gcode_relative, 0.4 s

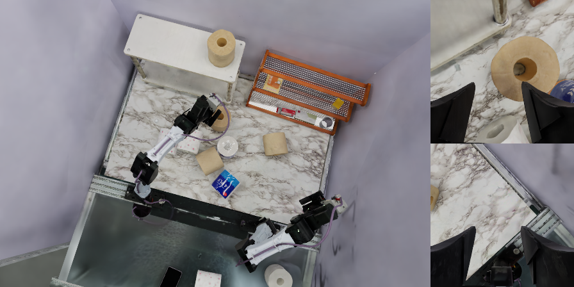R 160 -456 300, 50 -48 -72, -69 -72 0, 67. L 484 79 148, 65 -36 -67, -49 -87 -1, 68. Camera 98 -43 1522, 17 4 -98, 25 -97 0

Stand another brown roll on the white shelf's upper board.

T1 G91 G1 X0.0 Y0.0 Z0.0 A0.0 B0.0 C0.0 S67.7
T2 G91 G1 X7.5 Y-7.6 Z-8.6 A0.0 B0.0 C0.0 S68.9
